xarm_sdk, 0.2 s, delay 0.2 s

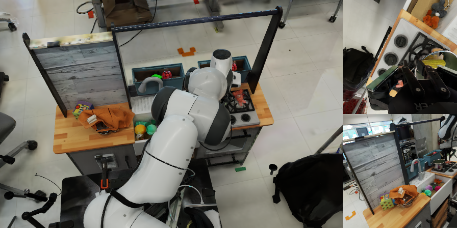R 622 -394 127, 1 -10 -100, 85 52 -5, 31. Camera -139 -80 1271, 53 -6 -84, -12 -99 0
arm.set_servo_cartesian([622.4, -394.5, 127.3, -177.4, 4.9, 121.5])
arm.set_gripper_position(295)

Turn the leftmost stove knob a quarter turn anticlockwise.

arm.set_servo_cartesian([595.5, -382.9, 119.6, -184.6, 0.8, 104.4])
arm.set_gripper_position(301)
